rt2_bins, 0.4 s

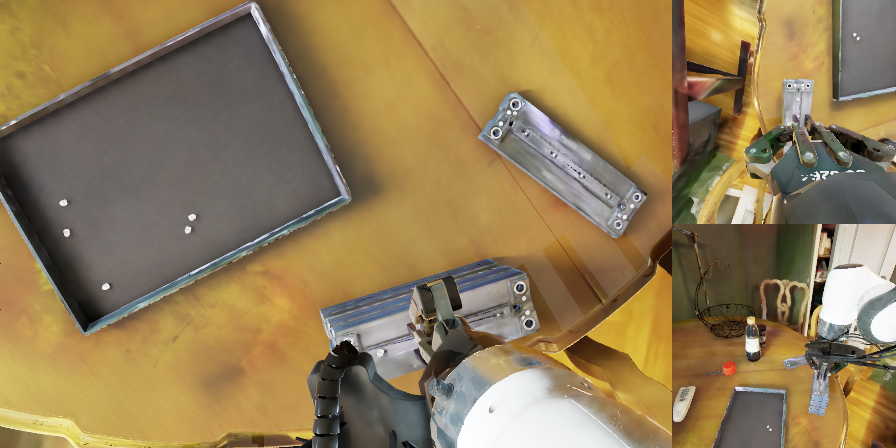R 438 63 113, 1 0 -100, 96 29 1, 18. Camera 583 223 681, -9 -15 -98, 2 -99 15

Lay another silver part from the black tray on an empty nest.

0 139 178 135 128 128 128 203
